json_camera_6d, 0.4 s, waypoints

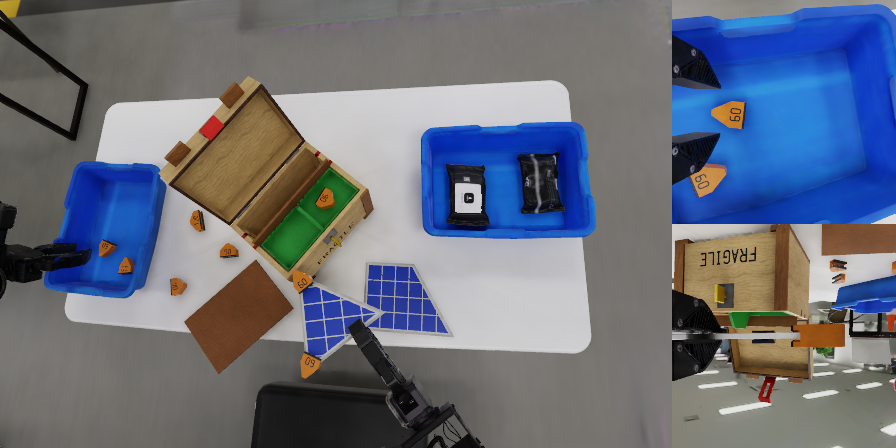R 38 178 653, -58 -76 28, -20 -21 -96, 5. L -595 65 898, 26 -10 96, 94 27 -22, 39. Camera 855, -17 -24 -96
{"right": {"position": [0.038, 0.178, 0.653], "rotation": [-0.788, 0.615, 0.029, -0.197, -0.207, -0.958], "gripper": 0.005}, "left": {"position": [-0.595, 0.065, 0.898], "rotation": [0.234, -0.959, -0.158, 0.938, 0.265, -0.224], "gripper": 0.039}}

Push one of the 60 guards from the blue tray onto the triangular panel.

{"right": {"position": [0.038, 0.178, 0.653], "rotation": [-0.787, 0.616, 0.028, -0.196, -0.207, -0.958], "gripper": 0.000}, "left": {"position": [-0.575, 0.060, 0.960], "rotation": [0.317, -0.932, -0.178, 0.903, 0.354, -0.244], "gripper": 0.045}}
